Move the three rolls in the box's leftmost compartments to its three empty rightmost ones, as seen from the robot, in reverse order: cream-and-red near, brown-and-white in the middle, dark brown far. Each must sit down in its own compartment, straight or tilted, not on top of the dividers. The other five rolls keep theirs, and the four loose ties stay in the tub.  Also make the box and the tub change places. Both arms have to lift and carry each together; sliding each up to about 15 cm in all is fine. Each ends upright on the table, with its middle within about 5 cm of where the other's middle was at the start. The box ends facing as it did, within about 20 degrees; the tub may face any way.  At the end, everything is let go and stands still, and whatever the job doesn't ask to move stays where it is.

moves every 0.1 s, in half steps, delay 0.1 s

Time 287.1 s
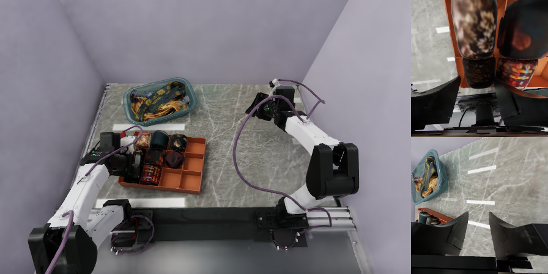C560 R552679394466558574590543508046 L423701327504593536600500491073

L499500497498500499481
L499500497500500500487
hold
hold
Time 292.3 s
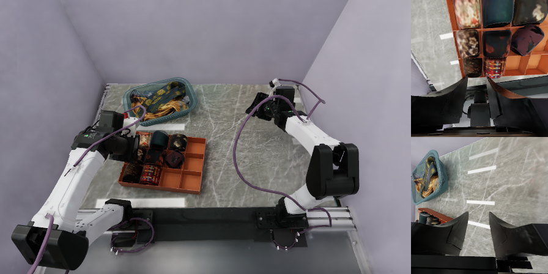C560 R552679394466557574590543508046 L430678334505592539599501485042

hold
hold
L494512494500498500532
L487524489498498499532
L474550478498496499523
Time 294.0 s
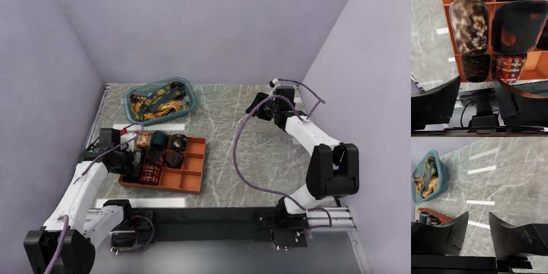C560 R552679394466557574590543508046 L424696327505593536599500486073

L498526510
L497524508
L497518508
L498514506
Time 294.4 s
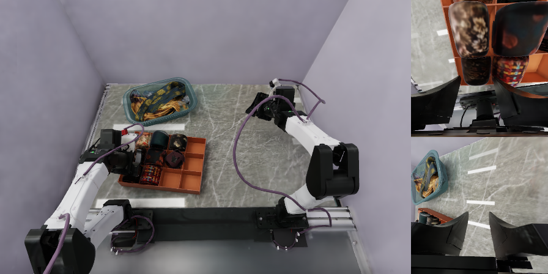C560 R552679394466557574590543508046 L424697328505593537599500486073

L499514504
L497514501
L497514501
L497510501
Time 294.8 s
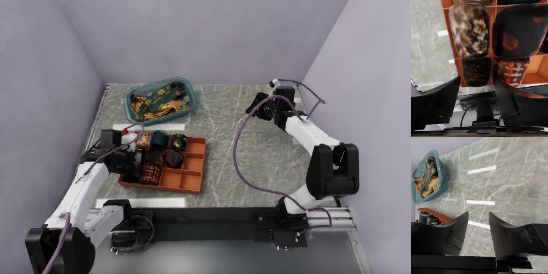C560 R552679394466557574590543508046 L424698329505593537599500486073

L499504502
hold
hold
hold
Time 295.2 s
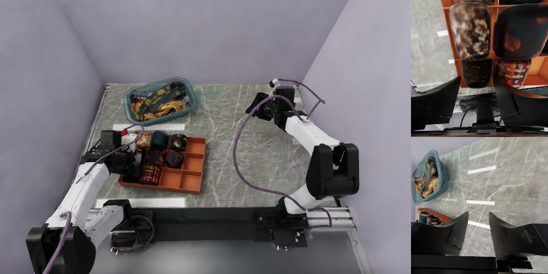C560 R552679394466557574590543508046 L424699329505592538599500487073

hold
hold
L501500498500498500482
L501502498500500500482
L501500498500500500487
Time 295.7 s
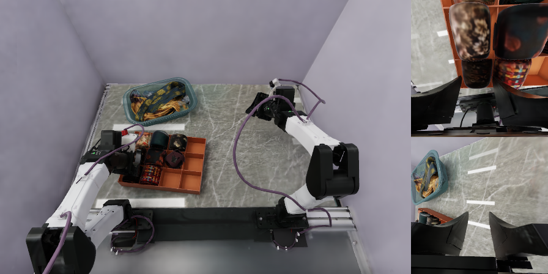C560 R552679394466557574590543508046 L424699329505592538599500487062

hold
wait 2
L496512494498496499509
L493522489496494501509
L490528486496492501507
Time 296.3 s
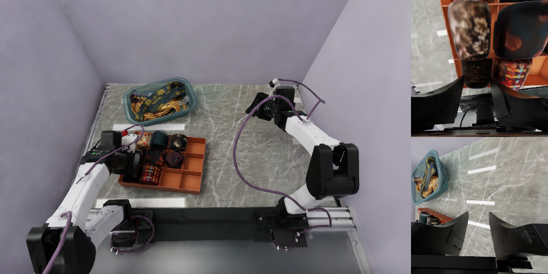C560 R552679394466557574590543508046 L424700328505593537599500487061

L491520490498492499500
L492516497500492500500
L494518498500494500500
L495520496
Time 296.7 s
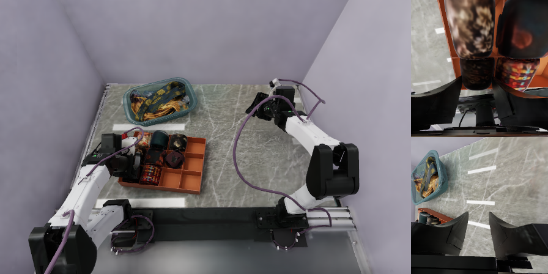C560 R552679394466557574590543508046 L424703327505593536599499489064

L495522496
L495524496
L495524496
L495522496497496501500
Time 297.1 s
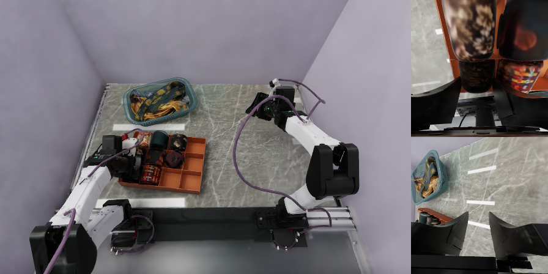C560 R552679394466557574590543508046 L424705327505593537599499489065

L494520498495496502500
L494516498495496502476
L495514496495496502476
L493512495495496502479
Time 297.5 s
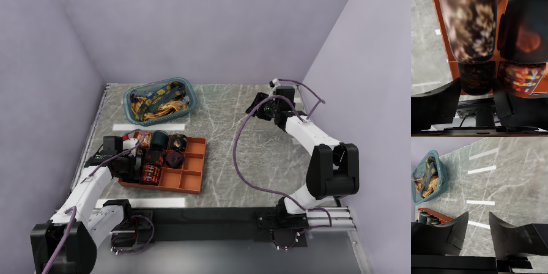C560 R552679394466557574590543508046 L424706327505593537599499489063

L493512495495496502479
L493512495495496502479
L494510494497496501490
L494510494
